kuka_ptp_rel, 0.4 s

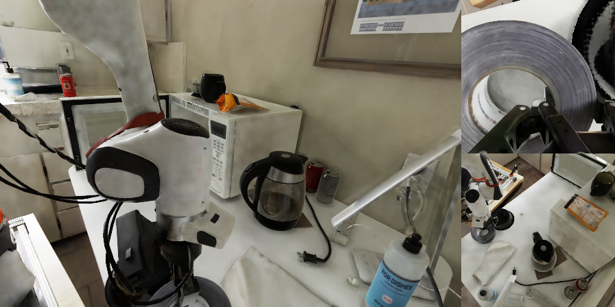R joints -17 9 -20 -164 14 172 -29, 251 -221 48, -3 0 -100, 37 93 -1, 41. Camera 69 -478 483, 70 60 -39, 67 -74 7

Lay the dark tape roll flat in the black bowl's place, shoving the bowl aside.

PTP_REL {A1 -4.31, A2 2.40, A3 3.80, A4 1.66, A5 4.47, A6 0.65, A7 -4.91}
GRIP(0.4)
